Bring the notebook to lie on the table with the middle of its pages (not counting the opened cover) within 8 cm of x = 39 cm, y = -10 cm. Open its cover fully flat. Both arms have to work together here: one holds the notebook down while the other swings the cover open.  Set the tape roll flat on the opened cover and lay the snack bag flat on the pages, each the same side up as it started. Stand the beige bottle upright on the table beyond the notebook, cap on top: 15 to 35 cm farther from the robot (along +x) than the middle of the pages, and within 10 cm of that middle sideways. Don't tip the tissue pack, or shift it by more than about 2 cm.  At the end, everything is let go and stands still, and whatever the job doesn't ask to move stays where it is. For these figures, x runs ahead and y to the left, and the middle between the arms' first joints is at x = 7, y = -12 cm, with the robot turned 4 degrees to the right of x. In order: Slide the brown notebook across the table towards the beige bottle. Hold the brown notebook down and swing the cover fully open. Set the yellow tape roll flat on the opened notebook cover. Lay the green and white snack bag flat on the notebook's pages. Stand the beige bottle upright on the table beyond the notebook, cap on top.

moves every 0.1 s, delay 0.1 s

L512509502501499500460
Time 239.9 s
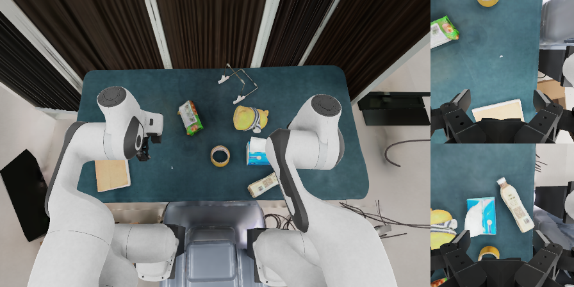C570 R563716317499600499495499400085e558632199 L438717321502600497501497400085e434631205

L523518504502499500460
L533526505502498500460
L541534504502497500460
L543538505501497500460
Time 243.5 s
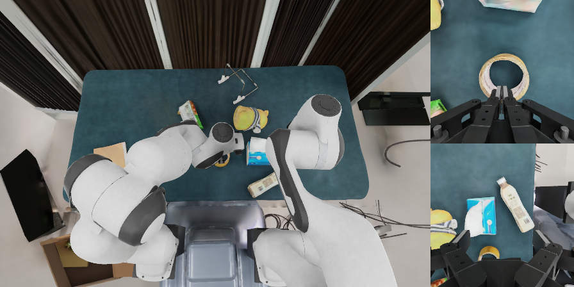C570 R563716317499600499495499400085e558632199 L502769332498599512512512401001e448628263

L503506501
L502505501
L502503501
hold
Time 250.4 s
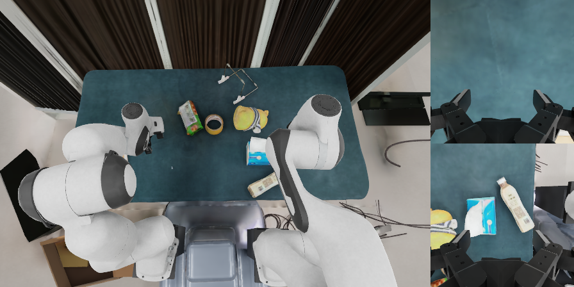C570 R563716317499600499495499400085e558632199 L417775346491600503521505402084e429629267

L467499482
L466499482
L465499482
L460500480500502500500
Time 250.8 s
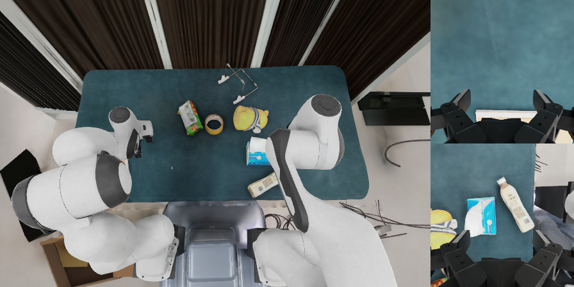C570 R563716317499600499495499400085e558632199 L406776342490599502522504403084e426628266

L468500482
L467500482499501500500
L466500481
L460500480499501501500
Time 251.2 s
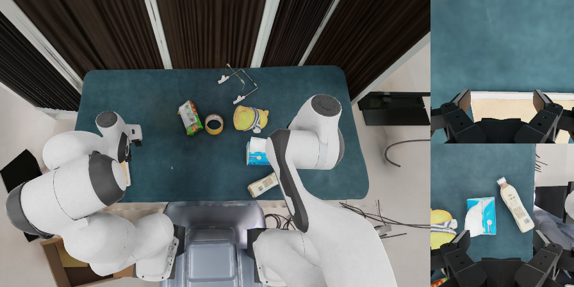C570 R563716317499600499495499400085e558632199 L395776337490599501523503403084e424628265

L468500483
L466501482
L465502483
L460502481499502500500
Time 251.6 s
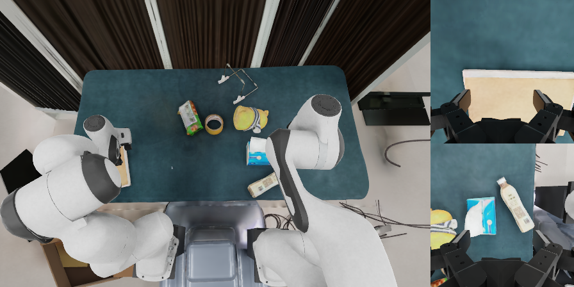C570 R563716317499600499495499400085e558632199 L386776333489599500525503403084e422628264

L467503484
L465504485
L463504486499502501500
L458505486
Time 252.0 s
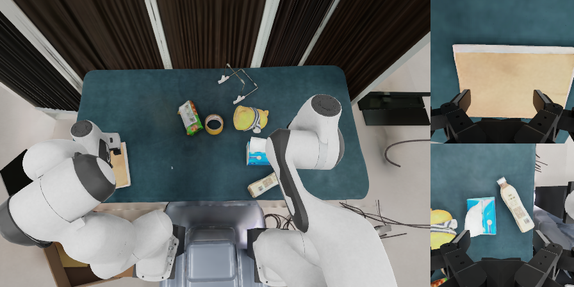C570 R563716317499600499495499400085e558632199 L374776327488599499526502403084e419628263

L465506490
L463508489499502500500
L461509489
L456509487498502500500
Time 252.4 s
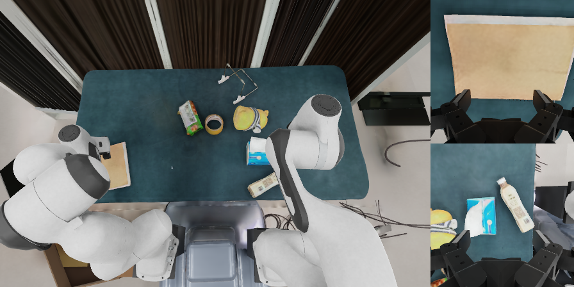C570 R563716317499600499495499400085e558632199 L364776322487599499526502404084e416629262

L464509490
L469517492
L476524495
L479528497499502500500
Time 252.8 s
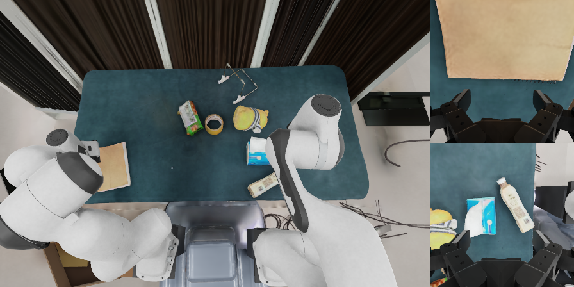C570 R563716317499600499495499400085e558632199 L354778318486599498527501404084e412631264

L480529497
L482526498
L486520499
L490517501
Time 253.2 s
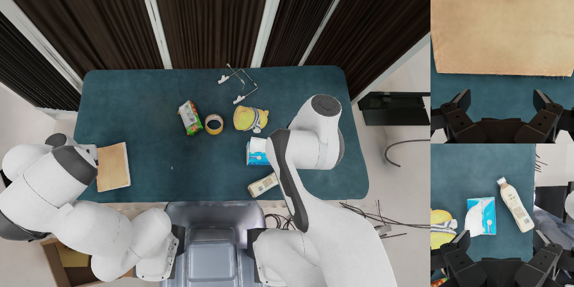C570 R563716317499600499495499400085e558632199 L351783317486599497528501404084e408633268

L494515502
L496515502
L496515502
L496513502
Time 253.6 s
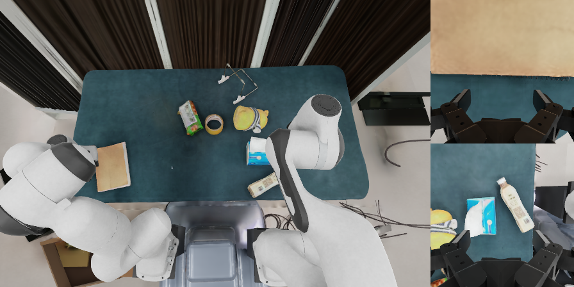C570 R563716317499600499495499400085e558632199 L350786317486599497527501404084e406635270

L496514502
L496514502
L497512502
L497510502
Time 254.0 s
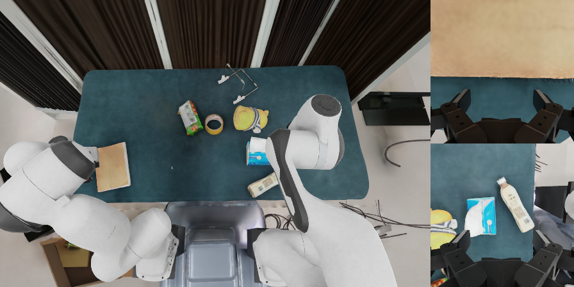C570 R563716317499600499495499400085e558632199 L350789317487599497526501404084e405636271

L497508503
L497506503
L497505503
L498505502
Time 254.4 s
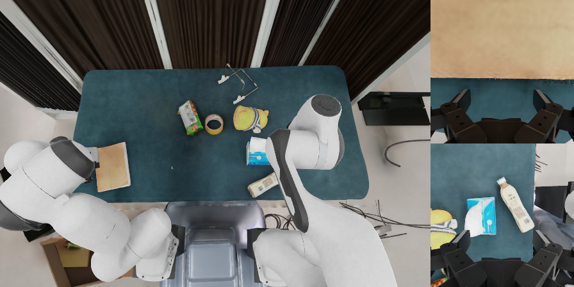C570 R563716317499600499495499400085e558632199 L350789317487599497526501403084e404637272

L498504501
L499503501
hold
hold
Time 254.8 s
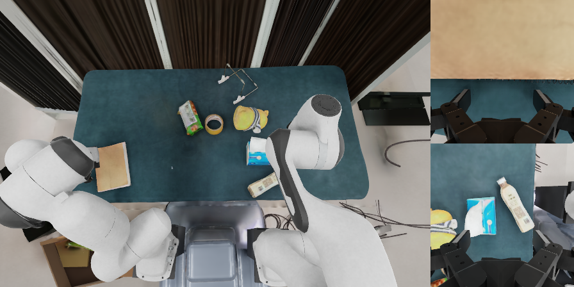C570 R563716317499600499495499400085e558632199 L349791317486599497526500403084e403638273

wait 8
L507501501
L513502503
L522500503499500500500
L529496502498500499500
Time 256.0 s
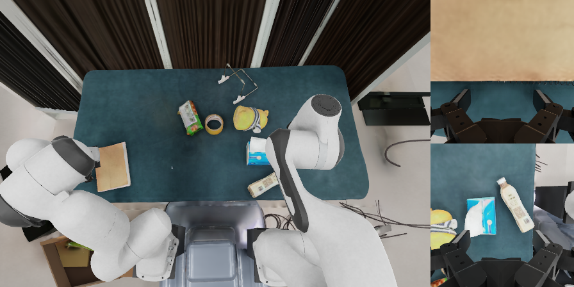C570 R563716317499600499495499400085e558632199 L351791319486599497524500403084e404638274

L538496500
L545494498499499499500
L551494496499499500500
L555494495500500500500
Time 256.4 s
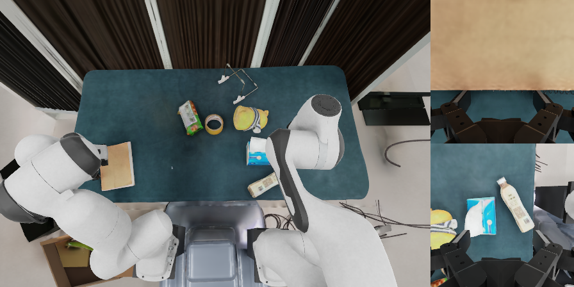C570 R563716317499600499495499400085e558632199 L361792321487599495522498402084e408637275

L550494495
L549494495
L549493495501499500500
L544494495
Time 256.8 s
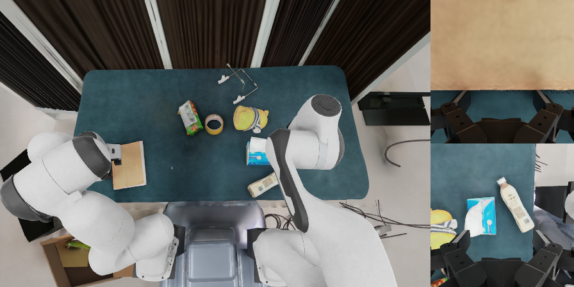C570 R563716317499600499495499400085e558632199 L373792321486599495520498402084e414635276

L547494495501499499500
L549495494
L545495494501499499500
L547495493
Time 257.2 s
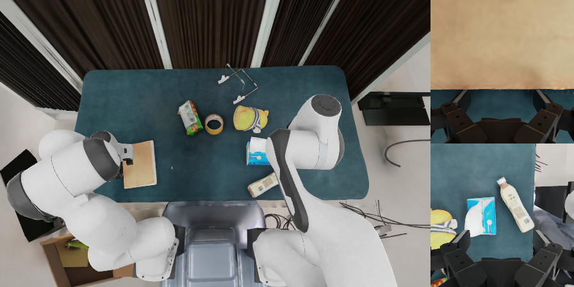C570 R563716317499600499495499400085e558632199 L388791322487599496518498402084e419633275

L548495494501499500500
L544495494
L546495493501499500500
L547495493501500500500
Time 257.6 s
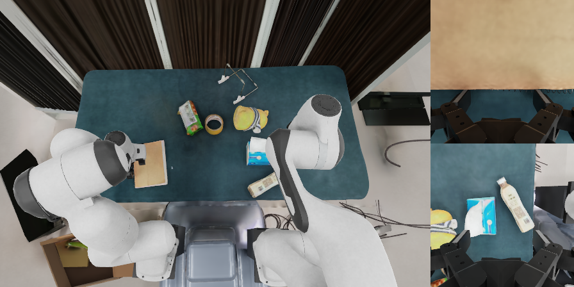C570 R563716317499600499495499400085e558632199 L399791322486599496516498401084e424632274

L543495493
L545495492
L546496492500499499500
L542496492
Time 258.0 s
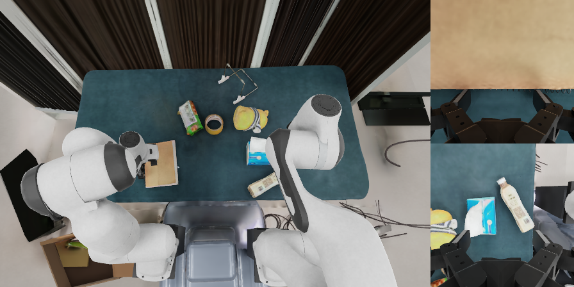C570 R563716317499600499495499400085e558632199 L413791322486599497514499401084e429631274

L545496491500499500500
L547496491499499500500
L543496491
L544496490499499501500
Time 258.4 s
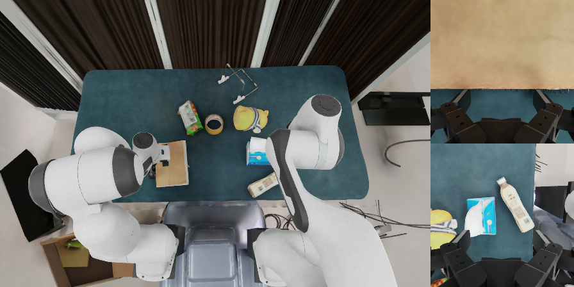C570 R563716317499600499495499400085e558632199 L427791322487599498511500401084e433631273

L544496489
L540496488498498501500
L542498488
L543500488498498502500
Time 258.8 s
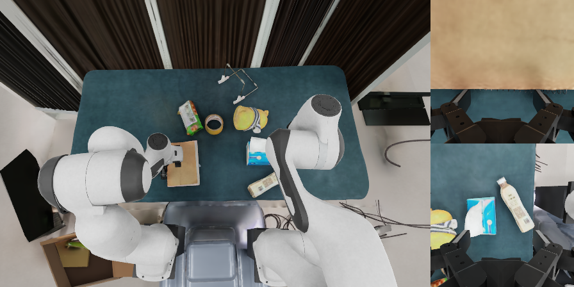C570 R563716317499600499495499400085e558632199 L440791322488599499510500400084e437631273

L538500488498498502500
L540501489498499502500
L542501490498499502500
L538502492498498502500
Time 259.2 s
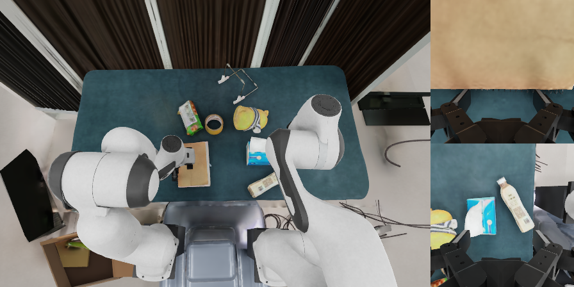C570 R563716317499600499495499400085e558632199 L452792320488599500507500400084e441631273

L537502493498498502500
L535502493498498503500
L524503494498497503500
L514503495497497503500
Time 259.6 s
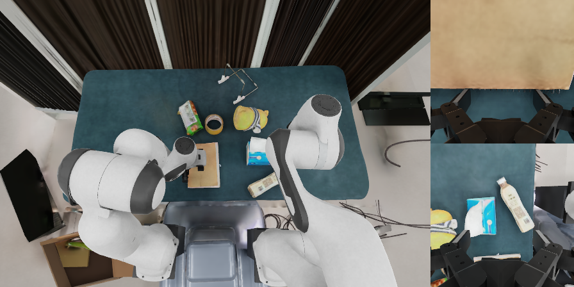C570 R563716317499600499495499400085e558632199 L462791319488599500506501400084e445631272

L503496497497496502500
L497488497497496502500
L495478498497489503500
L494469498498483504500
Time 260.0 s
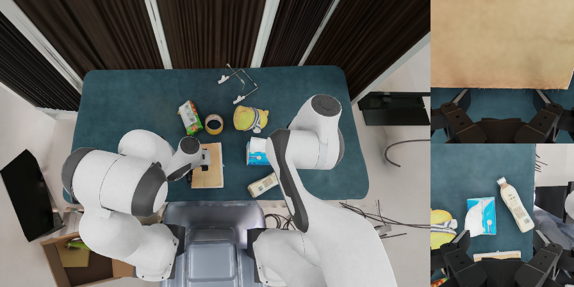C570 R563716317499600499495499400085e558632199 L465790318488599498510500400084e446630270

L499470501498478505460
L504474503499475506460
L510483506498473506460
L516490507498472506469
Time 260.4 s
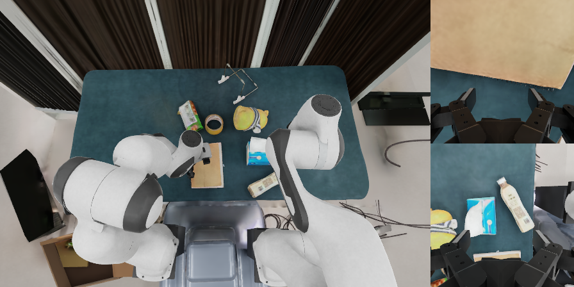C570 R563716317499600499495499400085e558632199 L465783321485599496530501405061e445628265

R490511499500499500460 L518496507497473505479
R480522498500499500460 L519499506497473505489
R476527498500498500460 L516503504496478504500
R470534497500499500460 L516504504496478505500
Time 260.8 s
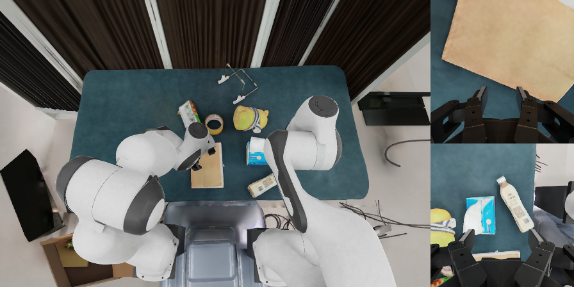C570 R560719316500600499497499400064e558632199 L470781324483598493552503414040e446629265

R467538498500499501460 L517505504495477505500
R471534498501500501460 L516504503496480504500
R469536498501500501460 L518504504496479504500
R468537498501500501464 L518503505496478504500
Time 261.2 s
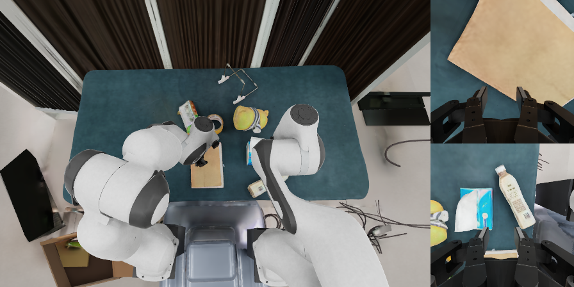C570 R552728315500600499499499400027e559631201 L473781327482598489566504425041e448630269

R471533499500500501473 L516503503495480504500
R470535498500500501482 L518503504495479504500
R468537498500500501491 L519503505496478504500
R471534499 L517503503496480504500
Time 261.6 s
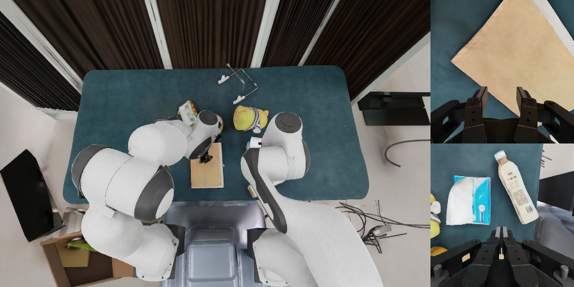C570 R544737314500600500501500400001e559629204 L477781330482597485579505438041e450632272

R469536498500500501500 L518503504496479504500
R468538498 L518502504495478504500
R471534498500500501499 L517502503495480503500
R470536497 L518502505496479504500
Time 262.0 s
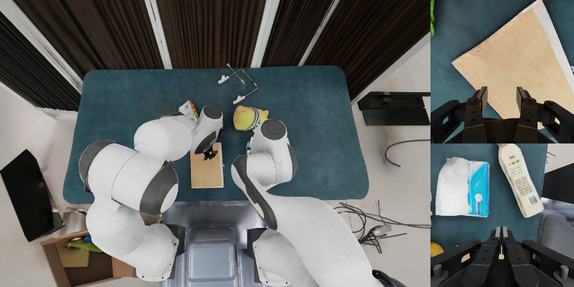C570 R536746313500600500503500400001e559627211 L481781333482597481588507453041e452634275

R468538497500500501499 L518502505496478504500
R471535497 L517502504496480504500e504510516
R469537496499500501499 L518502504495479504500e505511516
R467539496499499501499 L519501505495478503500
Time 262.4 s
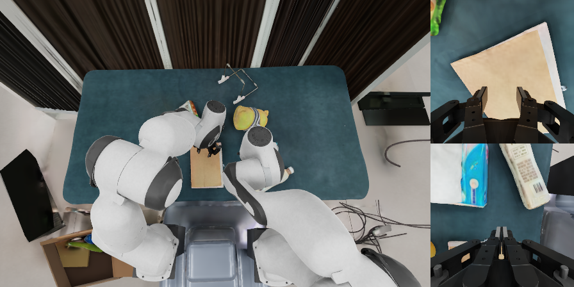C570 R528754312501600501505501400001e557625219 L485782336483596478595510469041e454636279

R471535497 L517501504495480503500
R469537497 L518501505495479503500
R467539497499500501499 L519501505495478503500
R470535498 L519501503495480502500
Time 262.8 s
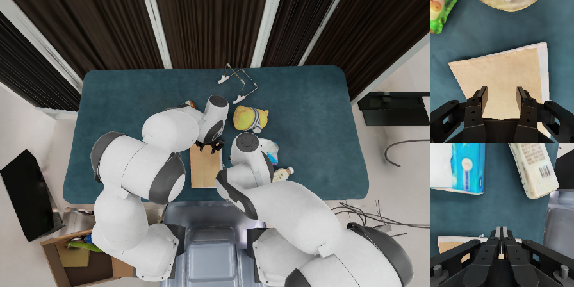C570 R521762311501600501507501400001e554624228 L488782339485596475598512485041e455638281

R469537498 L520501504495479503500
R471537500499500501499 L520501503495480503500
R472536502 L519501503496480503500
R479528502 L516501500496485502500
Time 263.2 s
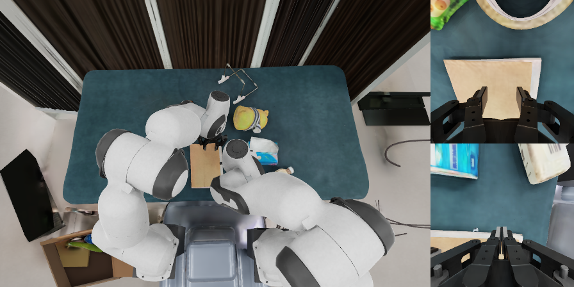C570 R513772309501600501508501400001e551624241 L492782342488595472599514504041e456640284

R484526503 L514501499496487502500
R488523504499500501499 L512501499495488502500
R490522505 L511501499495489502500
R491521504 L511501499495490501500
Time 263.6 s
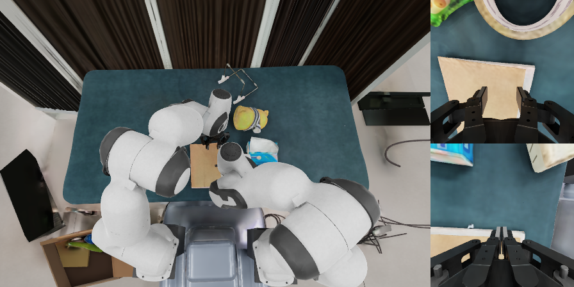C570 R510778309501600501509501400001e549626250 L495783343489595471598515514041e457642286

R492519504 L510501498496491501500
R493517504 L510500497496491501500
R494516504 L510500497496491501500
R494515504 L510500497495492501500
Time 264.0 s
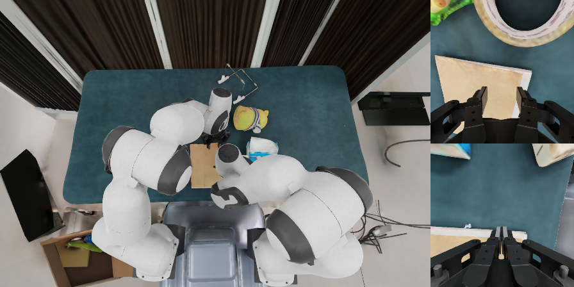C570 R509782309501600500509500400001e548627256 L496783345490595470597516519041e458643287

R494515503 L509500496495492501500
R494512503 L508499496495494501500
R494509502 L507499495496495501500
R494507502 L507498495496496500500
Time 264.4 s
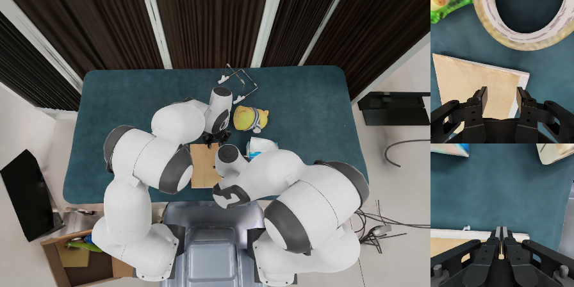C570 R509784309501600500509500400001e548628260 L497784345491595469596517523041e458644288

R495505502 L507498494496496500500
R495505502 L506498494496496500500
R496505502 L505498495497497500500
R496505502 L504499497
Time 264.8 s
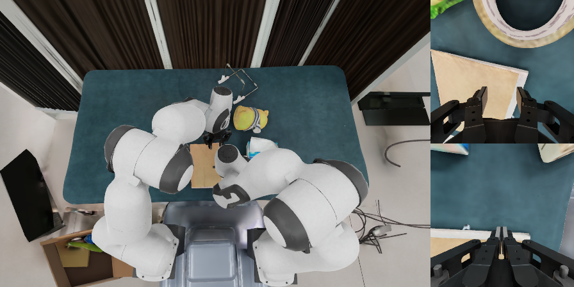C570 R508785309500600500509500400001e547629261 L498783344492594467595517525041e459644288

R497504501 L502500499
R498502501
hold
hold
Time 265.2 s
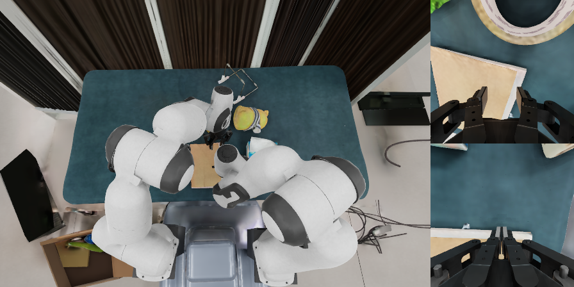C570 R507786309500600500508500400001e547629263 L498783344492594466595517526041e459644288

hold
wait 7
R501501499500502499499 L500503500500502500500
R500503498500504499499 L501505499500504500500
R500503498500503499499 L501506499500504500500
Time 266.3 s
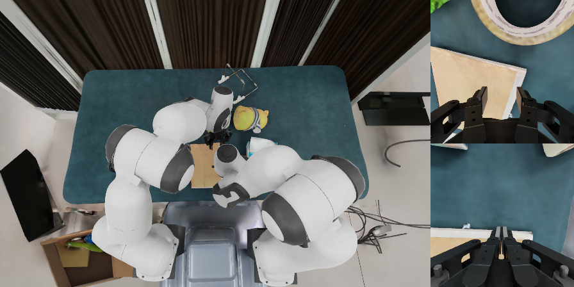C570 R507786310500600500507500400001e547630263 L498784344492594466595517526041e459644288

R500506498 L501508500500504500500
R500508498 L501509500500504500500
R500509498 L501509501500503500500
R499510498 L501508502501503500500
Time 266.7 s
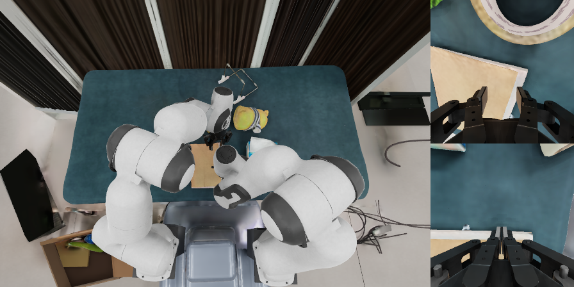C570 R507786309501600501506501400001e547630263 L498785343492593465595518525041e459645289

R499510499 L502508503501503500500
R499509499 L502507503501503499500
R498507500 L502505503501503499500
R498506500 L502505503502504499500
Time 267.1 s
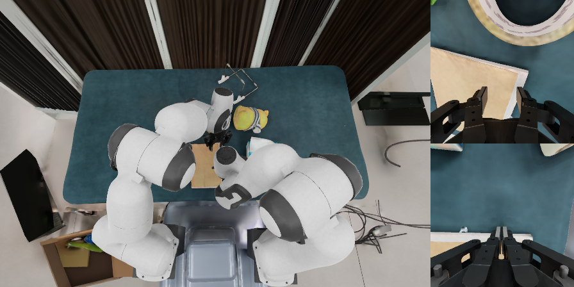C570 R508788309501600500506500400001e546630265 L498786343491593464595518525041e460646290

R498505501 L502504503502504499500
R498504501 L502504503502504499500
R498504501 L502504503502504499500
R498503501 L501504503502503499500
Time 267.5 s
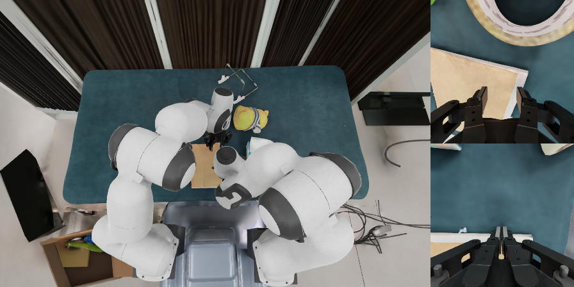C570 R507789309501600500505500400001e546631265 L498786343491593465595518524041e460646290

R499502500 L500503502
L500502501
hold
hold
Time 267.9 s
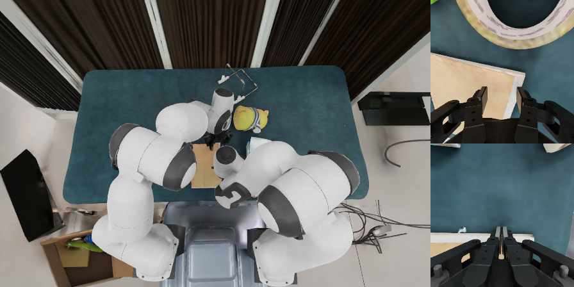C570 R507789309501600500505500400001e546631266 L499787344491594466596517523041e460646290

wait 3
R500501500 L499499500
R500503500
R500504500 L496499500
R500506500 L494499500
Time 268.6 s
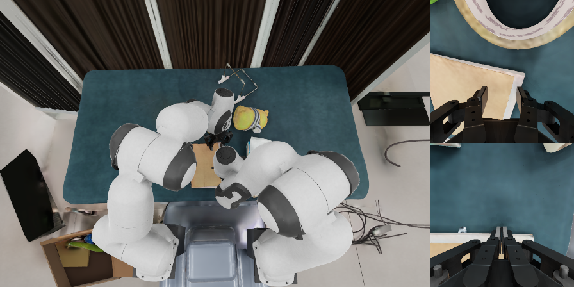C570 R507789309501600500506500400001e546631266 L499787344491594466596517522041e460646290

R500506499 L492499500499499502500
R500506499 L490499500
R500506499 L490498499499499505500
R500506499 L490496498498499508500
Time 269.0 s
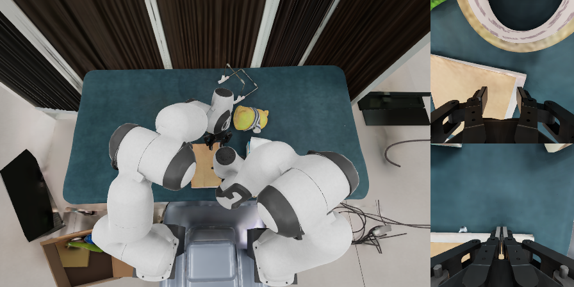C570 R507789309501600501506501400001e545631266 L498787344490594467596518522041e460646290

R500506499 L491493497497499512500
R501506499 L493490497496498516500
R501506499 L494487499495498521500
R502506498 L495486500494498524500
